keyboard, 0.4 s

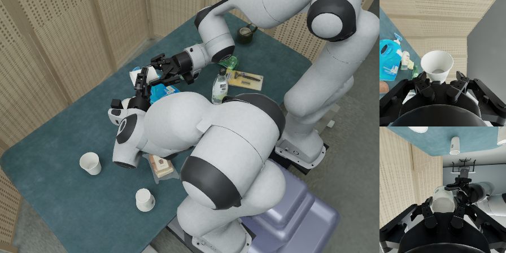R -136 808 695, -88 1 -47, 47 0 -88, 57. L -142 795 676, 13 -3 99, -1 -100 -3, 85. Camera 1121, 1 86 52, 100 -1 0

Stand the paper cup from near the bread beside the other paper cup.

L> s1 x21
